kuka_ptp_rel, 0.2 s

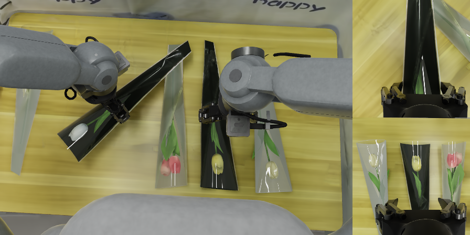R joints 55 51 -108 121 -6 13 -54, 332 -138 174, 1 -1 -100, -3 100 -1, 89. L joints -45 -64 117 -103 -123 38 -18, 373 151 89, -2 -1 -100, -71 -71 2, 78. Camera 107 -29 1122, 24 1 -97, 5 -100 0

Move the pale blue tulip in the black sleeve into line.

R: GRIP(89.4)
L: PTP_REL {A1 -1.21, A2 -1.76, A3 1.71, A4 -1.75, A5 -15.12, A6 -7.11, A7 -7.61}
L: GRIP(76.4)
